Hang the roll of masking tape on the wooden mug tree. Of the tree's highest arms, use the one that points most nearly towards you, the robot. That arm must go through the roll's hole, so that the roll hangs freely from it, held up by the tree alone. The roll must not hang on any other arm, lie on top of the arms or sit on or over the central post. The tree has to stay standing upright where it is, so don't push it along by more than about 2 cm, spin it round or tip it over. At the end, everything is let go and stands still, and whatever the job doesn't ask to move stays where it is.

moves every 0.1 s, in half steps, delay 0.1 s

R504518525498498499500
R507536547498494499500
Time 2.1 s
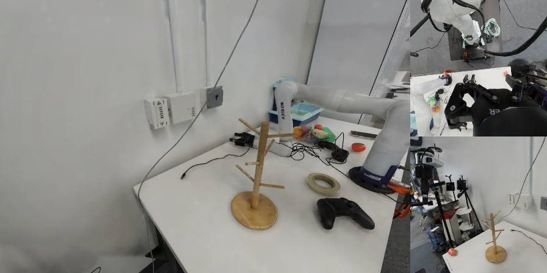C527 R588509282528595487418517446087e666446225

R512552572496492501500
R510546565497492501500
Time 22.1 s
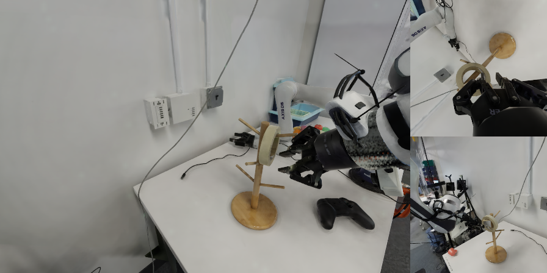C527 R552571342467567567473561426038e642451260

R545414416500500500523
R552404408501498498523
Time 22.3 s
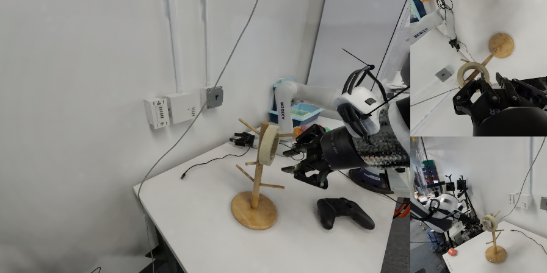C527 R553568338467567567472561426039e644449256

R553406410501498498540
R553414417501498498537
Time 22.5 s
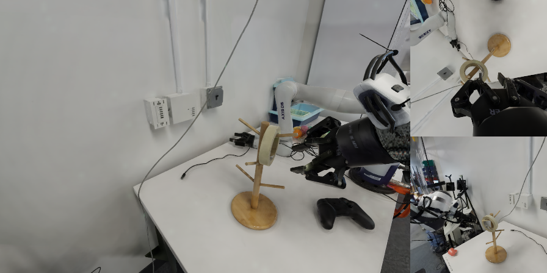C527 R555562333467567567472560425054e648447249

R544438439501498498528
R532462460501496498518
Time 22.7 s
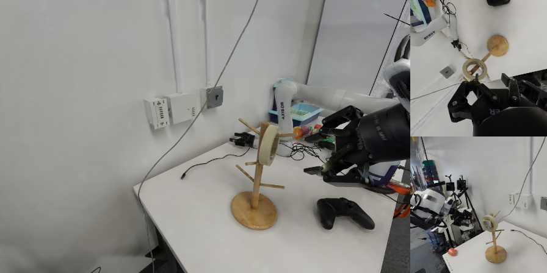C527 R558557328468567567472561426072e653446241

R523480476501496498509
R514492484
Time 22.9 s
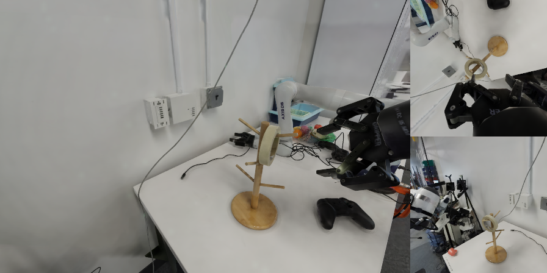C527 R560554326468566568472562427086e656445236

R508494488
R504494489
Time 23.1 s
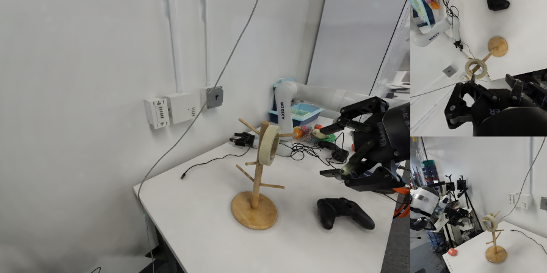C527 R561554325468566568472562427086e656445235

R505492491
R506492496
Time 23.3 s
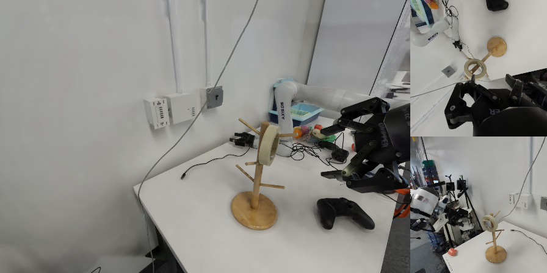C527 R560554324467567567473561426086e657445235

R505494497
R504496501
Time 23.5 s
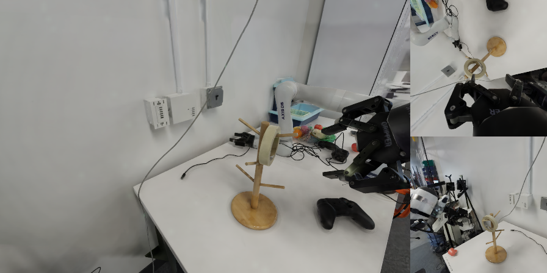C527 R561553324467567567473561426086e657445234

R503500503
hold
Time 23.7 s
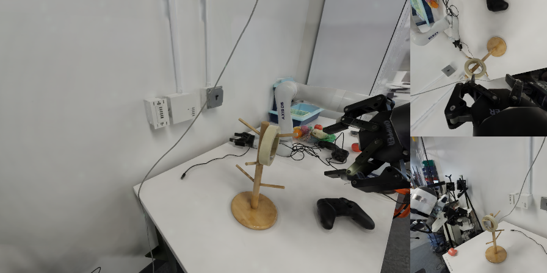C527 R561553324467567567473561426086e657445233

hold
hold
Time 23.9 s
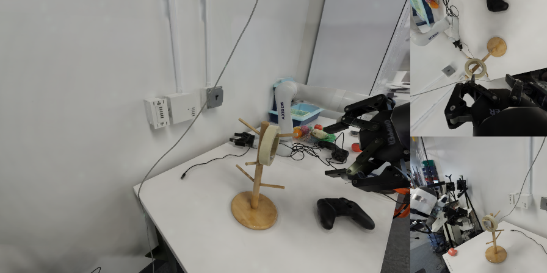C527 R561553324467567567473561426086e658445233

hold
hold
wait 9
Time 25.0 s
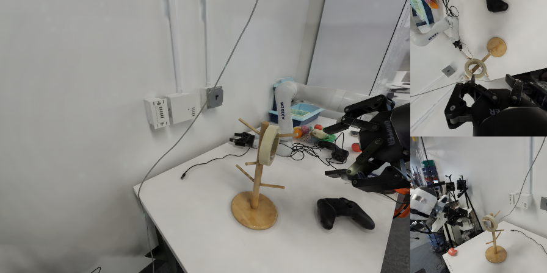C527 R562553324467567567473561426086e657445233

hold
R497498501
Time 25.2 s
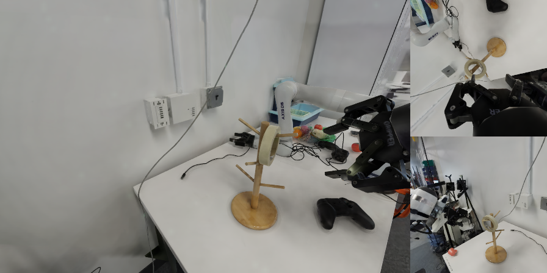C527 R562553324467567567473561426086e657445233

R497498501
R497498501
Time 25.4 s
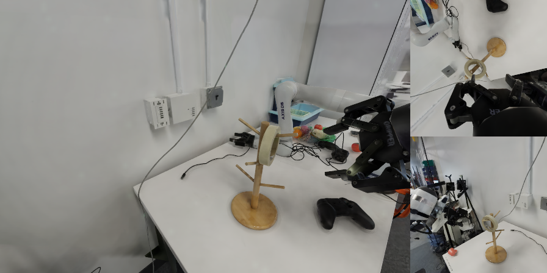C527 R562553324467567567473561425086e657445233

R497498501
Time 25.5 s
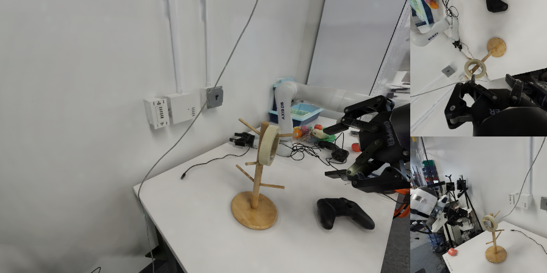C527 R562553324467567567473561426086e657445233

done
